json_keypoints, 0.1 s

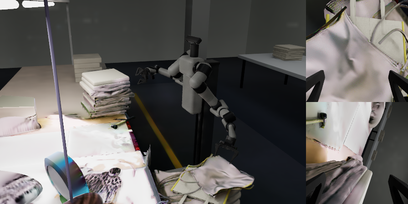R 281 -406 347, 82 42 -38, 28 29 92, 89. L 71 554 90, 55 24 -80, 64 -74 21, 89. Camera 938 1686 942, -33 -88 -34, -93 35 0
{"right": {"points": [182.7, -457.1, 392.5, 266.3, -422.2, 296.7, 296.4, -390.6, 396.7]}, "left": {"points": [5.0, 525.3, 186.7, 105.5, 513.5, 102.2, 35.9, 594.4, 78.8]}}

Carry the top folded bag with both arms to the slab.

{"right": {"points": [141.0, -475.0, 397.2, 233.1, -445.4, 307.7, 259.6, -418.8, 410.0]}, "left": {"points": [4.9, 525.4, 186.5, 105.7, 513.2, 102.2, 35.7, 594.7, 78.5]}}
